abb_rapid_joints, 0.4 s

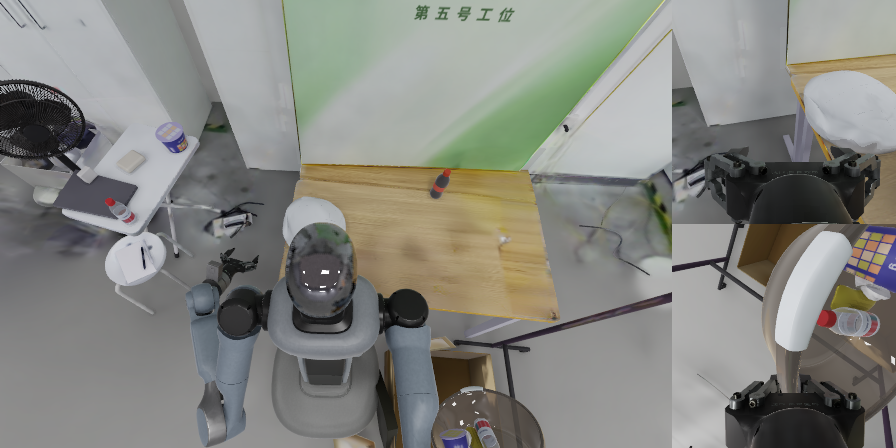R joints -159 88 79 93 -116 16 7, -391 -654 89, -11 -55 -83, 84 39 -37, 19. L joints 108 -80 -73 -135 -15 34 44, 305 328 143, 79 -23 -57, -26 -96 2, 103. Camera -176 -24 1310, 47 0 -88, 3 -100 2
T_ROB_R: MoveAbsJ [-159.2,88.3,79.5,93.0,-115.5,15.9,6.7], vmax, fine, tool0;
T_ROB_R: g_MoveTo 19.5;
T_ROB_L: MoveAbsJ [108.3,-80.2,-72.6,-134.8,-14.9,33.7,43.8], vmax, fine, tool0;
T_ROB_L: g_MoveTo 103.2;

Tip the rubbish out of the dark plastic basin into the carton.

T_ROB_R: MoveAbsJ [-151.7,85.3,68.3,97.2,-122.9,18.2,-33.3], vmax, fine, tool0;
T_ROB_R: g_MoveTo 0.0;
